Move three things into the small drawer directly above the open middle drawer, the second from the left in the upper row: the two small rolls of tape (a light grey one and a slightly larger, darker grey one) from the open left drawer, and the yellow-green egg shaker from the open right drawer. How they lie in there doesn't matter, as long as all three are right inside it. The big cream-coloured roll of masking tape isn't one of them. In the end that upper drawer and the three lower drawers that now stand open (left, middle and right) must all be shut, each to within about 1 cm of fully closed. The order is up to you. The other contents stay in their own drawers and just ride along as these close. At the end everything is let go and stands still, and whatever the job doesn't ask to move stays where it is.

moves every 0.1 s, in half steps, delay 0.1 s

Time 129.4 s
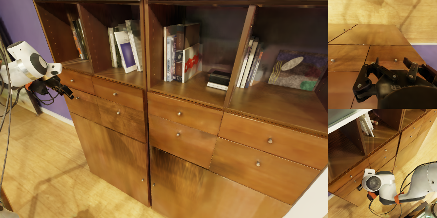C532 R367613460520591536412500548089e370501334

hold
hold
hold
hold
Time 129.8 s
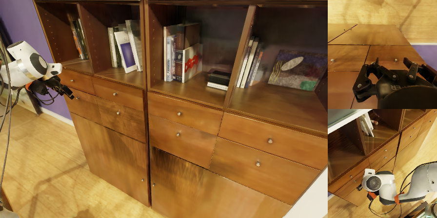C532 R367613460520591536412500548089e370501334

done
